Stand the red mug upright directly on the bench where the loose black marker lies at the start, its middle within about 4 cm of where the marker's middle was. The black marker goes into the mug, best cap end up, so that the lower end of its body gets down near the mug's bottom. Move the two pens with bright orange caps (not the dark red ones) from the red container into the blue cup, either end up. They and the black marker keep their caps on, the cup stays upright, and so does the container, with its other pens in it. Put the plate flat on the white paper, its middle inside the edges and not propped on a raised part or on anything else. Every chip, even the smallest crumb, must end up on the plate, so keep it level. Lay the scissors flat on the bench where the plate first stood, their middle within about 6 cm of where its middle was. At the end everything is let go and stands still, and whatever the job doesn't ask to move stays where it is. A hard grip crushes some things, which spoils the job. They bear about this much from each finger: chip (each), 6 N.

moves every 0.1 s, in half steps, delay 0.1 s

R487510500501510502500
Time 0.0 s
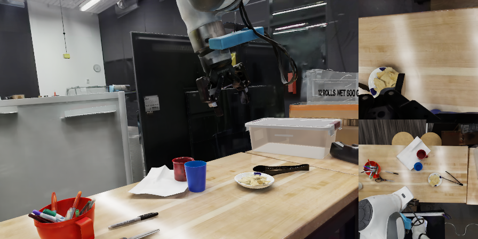C506 R535516402529596501416526452089e605432325

R475518502499518504500
R448538503498538507500
R424554505498552511500
R397572508496570514500
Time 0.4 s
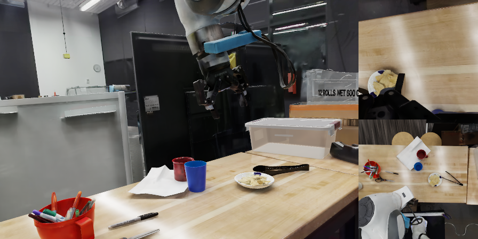C506 R531520402526597498410524464089e602432328

R380582514497580516500
R370588516495588517500
R366590517493592517500
R365588515493594517500
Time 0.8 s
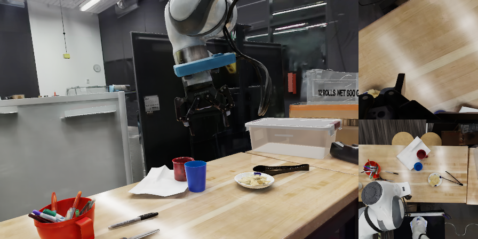C506 R515533404515598489401515503089e594431338

R365588515493594517500
R365586513493594517500
R365586513493594517500
R367586513493594517500
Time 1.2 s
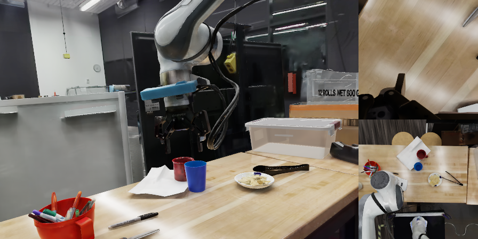C506 R497546405499599485412507547089e584432350

R369586514493594517500
R379578511493586517500
R388572507493578515500
R406558505492564513500
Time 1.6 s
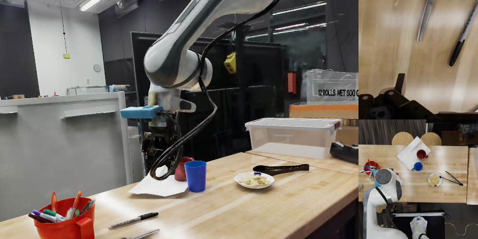C506 R480559408485598488439500579089e576435359

R420546502493554511500
R439532502494540508500
R454520501496530508500
R471510502498518505500
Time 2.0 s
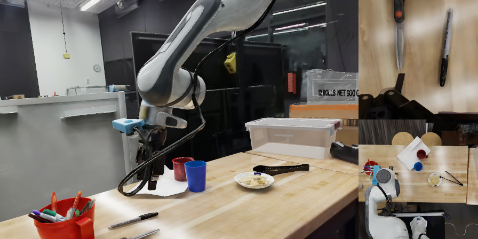C506 R471565408478597490458500591089e571438365

R482502502497512503500
R488500502496508501500
R490498501498506501500
R489500500
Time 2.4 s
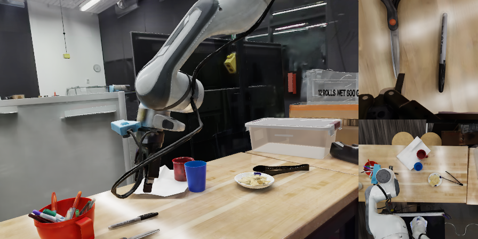C506 R470565408477597491460499592089e570439366

R491500499
R493500498
R496500499
hold
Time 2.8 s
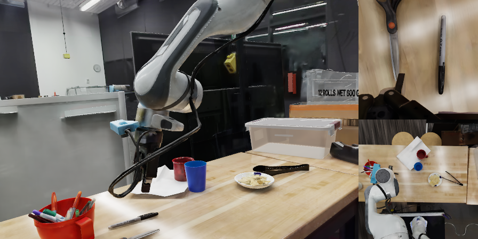C506 R469565408477597491462500592089e570439366

hold
hold
hold
hold
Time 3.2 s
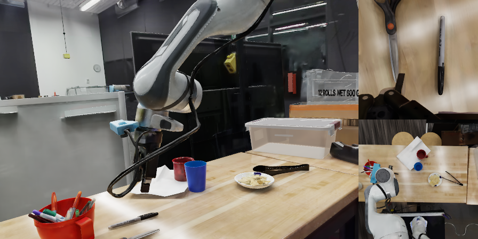C506 R469565408477597490462500593089e569439367

R502520506500500500491
R504542511500500500491
R505570520500498500479
R507592525501498502486
R504598524501496502480
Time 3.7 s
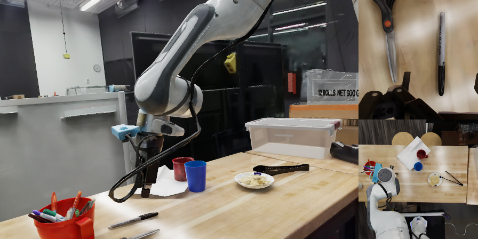C506 R470572410477597490464501593067e567442370

R503596520503496501489
R498576513503496501485
R494558508503494501493
R494532506503494501494
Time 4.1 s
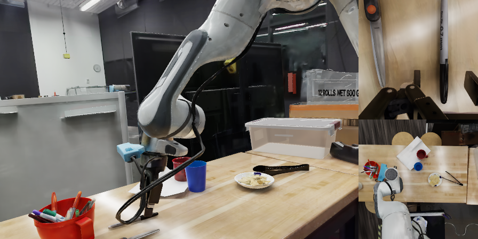C506 R471585412477597489465502594050e562446376

R494514506504494501500
R496504508504494501500
R498498507504494501500
R499498504504494501460
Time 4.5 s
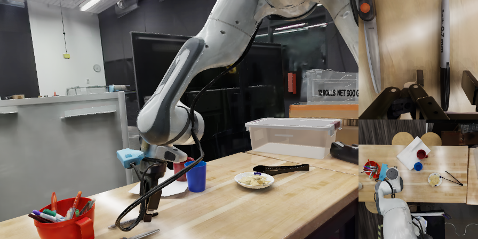C506 R470587412476596489465502594050e561448378

R501500504504494501460
R501500504504494501460
R503502503503496501463
R503502501502498499472
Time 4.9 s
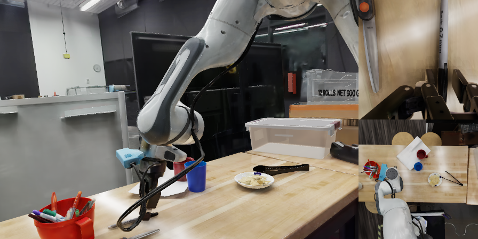C506 R469587412476597490462501593019e561448378

R504502501500500500482
R504502501500500500489
R504502501500500500489
R504502501500500500489
R504502501
R504502499
R504502499
R504502499
R504502499
R504502499
R504502499
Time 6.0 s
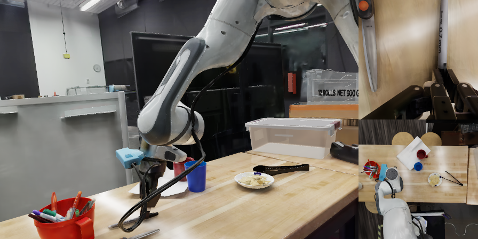C506 R469587413476597490462500592012e561448377

R504502499
R504502499
R504502499
R504502499
R503502497
R503480497
R504458499
R510416509503496497490
R514378521506492492490
R527344548513482483490
R537326576521472474490
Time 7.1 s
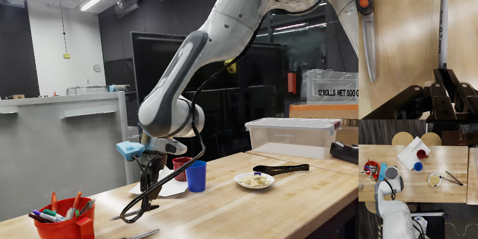C506 R471577416479597492458498591012e565445374

R549334604527468469490
R553348621529466467490
R558378636530464464490
R560402647529462462490
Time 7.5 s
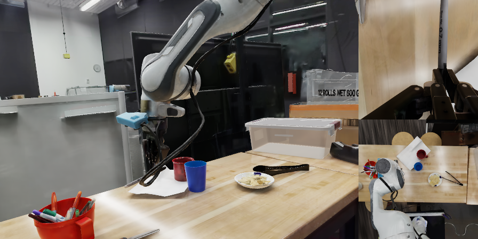C506 R480556434494600506442492581012e571440369

R559428657529460462490
R557446662527460463490
R554462667528460465490
R553470670526462465490
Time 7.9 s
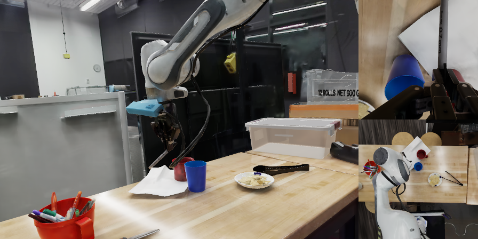C506 R492547458509597523425491566012e571441372

R547474659524466466490
R541472649523468469490
R530472623519474474490
R522472605516478478490
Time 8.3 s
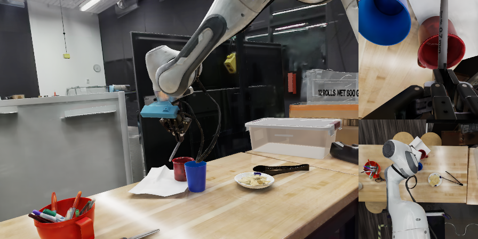C506 R501545481519591538414497551012e569444377

R508476578512484485490
R501478557509488488490
R491482535506492494490
R486484522505494496490
